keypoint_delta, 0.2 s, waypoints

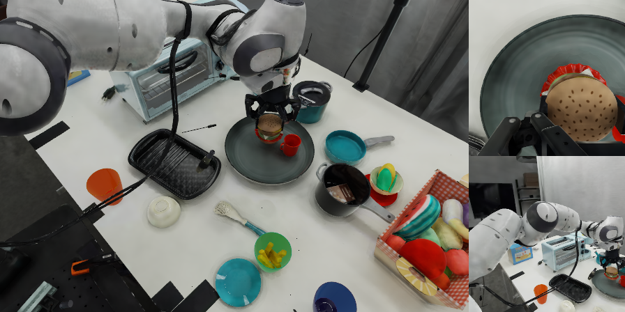R 97 614 547, 0 100 -3, 99 0 -12, 65. Camera 688, 0 81 59, 100 0 0

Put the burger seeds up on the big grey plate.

R506516513541499501462499512
